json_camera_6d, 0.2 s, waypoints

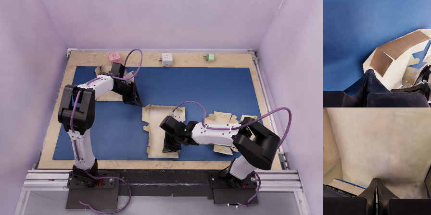R 14 194 966, -37 29 88, 92 21 32, 0. L -105 -20 1051, 61 28 74, 79 -29 -54, 0. Camera 959, 0 -48 -88
{"right": {"position": [0.014, 0.194, 0.966], "rotation": [0.086, -0.934, 0.347, 0.924, 0.205, 0.324], "gripper": 0.000}, "left": {"position": [-0.105, -0.020, 1.051], "rotation": [-0.066, -0.915, 0.398, 0.792, -0.291, -0.538], "gripper": 0.000}}

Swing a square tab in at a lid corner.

{"right": {"position": [0.016, 0.195, 0.968], "rotation": [0.088, -0.937, 0.339, 0.924, 0.204, 0.324], "gripper": 0.000}, "left": {"position": [-0.070, -0.005, 1.048], "rotation": [-0.060, -0.914, 0.402, 0.833, -0.267, -0.484], "gripper": 0.000}}
